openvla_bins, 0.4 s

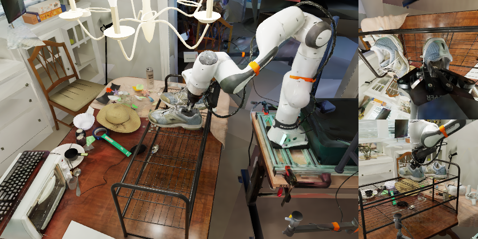R 44 -48 1220, -18 52 84, -27 79 -55, 12. Camera 1171, 0 -77 -64

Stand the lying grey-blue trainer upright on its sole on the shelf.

131 127 132 110 123 133 0
